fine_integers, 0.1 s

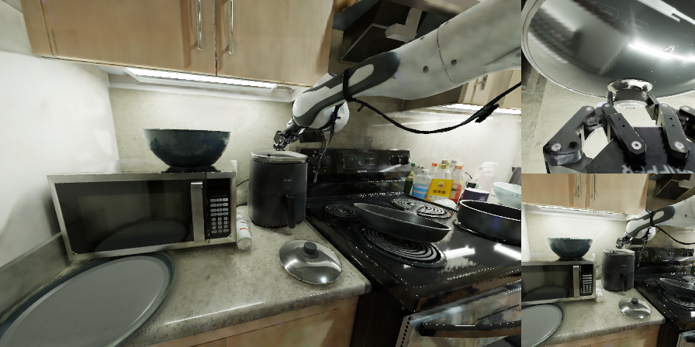R 924 10 300, 75 10 -65, -18 98 -5, 47. Camera 264 424 335, 88 -43 -21, -43 -90 3
92442,1038,29974,-2276,22644,365,4710

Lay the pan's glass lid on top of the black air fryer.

93270,1719,29052,-2349,22401,177,660
